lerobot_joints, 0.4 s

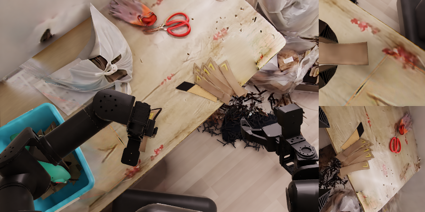R joints 18 -23 -6 -146 -9 76 23, 383 -232 223, 64 29 -71, 41 -91 -1, 94. L joints -30 30 -54 -90 -62 -54 -77, 311 107 50, 0 -1 -100, 15 99 -1, 39. Camera 179 36 1074, 22 2 -97, 11 -99 0
{"right_j1.pos": 17.7, "right_j2.pos": -22.6, "right_j3.pos": -6.1, "right_j4.pos": -146.3, "right_j5.pos": -9.4, "right_j6.pos": 76.0, "right_j7.pos": 23.5, "right_grip.pos": 100, "left_j1.pos": -29.6, "left_j2.pos": 30.4, "left_j3.pos": -53.6, "left_j4.pos": -89.6, "left_j5.pos": -62.5, "left_j6.pos": -54.2, "left_j7.pos": -77.4, "left_grip.pos": 42}

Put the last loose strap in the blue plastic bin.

{"right_j1.pos": 17.7, "right_j2.pos": -22.6, "right_j3.pos": -6.1, "right_j4.pos": -146.3, "right_j5.pos": -9.4, "right_j6.pos": 76.0, "right_j7.pos": 23.5, "right_grip.pos": 100, "left_j1.pos": -24.1, "left_j2.pos": 37.6, "left_j3.pos": -46.3, "left_j4.pos": -101.6, "left_j5.pos": -52.2, "left_j6.pos": -45.5, "left_j7.pos": -84.4, "left_grip.pos": 21}
